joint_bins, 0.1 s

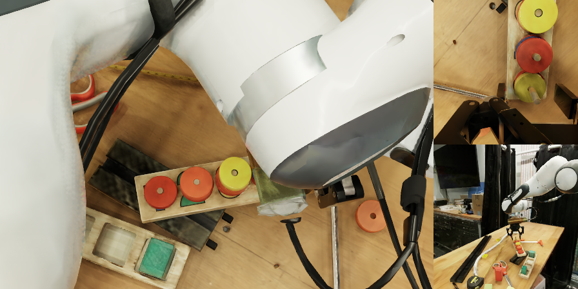R joints 5 33 -18 -93 11 116 22, 642 -112 50, -14 2 -99, 62 78 -7, 54. Camera 461 -134 677, 20 17 -96, 64 -76 0

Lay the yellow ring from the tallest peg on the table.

128 129 128 129 128 127 128 172
